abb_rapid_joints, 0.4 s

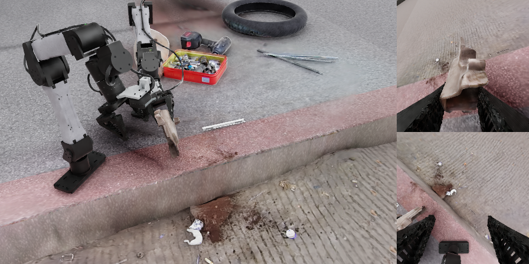R joints -14 78 100 -84 -6 -12, 279 -282 312, 48 -1 -88, -2 -100 1, 94. L joints -54 63 37 -13 -11 14, 219 -22 151, 59 -52 -62, -79 -54 -30, 47. Camera 754 -940 881, -33 73 -59, 91 41 0
T_ROB_R: MoveAbsJ [-14.2,77.8,99.7,-83.8,-5.6,-12.1], vmax, fine, tool0;
T_ROB_R: g_MoveTo 94.0;
T_ROB_L: MoveAbsJ [-54.2,62.8,36.7,-13.0,-10.5,14.1], vmax, fine, tool0;
T_ROB_L: g_MoveTo 47.4;

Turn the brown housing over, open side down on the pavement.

T_ROB_L: MoveAbsJ [-62.5,66.0,32.1,-4.3,-32.7,31.3], vmax, fine, tool0;
T_ROB_L: g_MoveTo 6.3;
